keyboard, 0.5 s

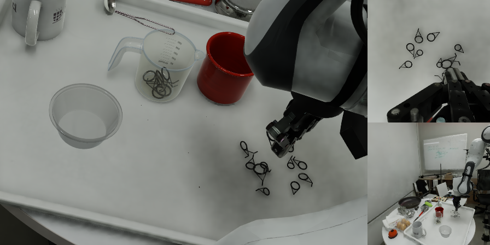R 310 626 492, 0 100 2, -75 1 -66, 2. Camera 705, 21 76 61, 97 -26 0

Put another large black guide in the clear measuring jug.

> a6 r3 w6 x1
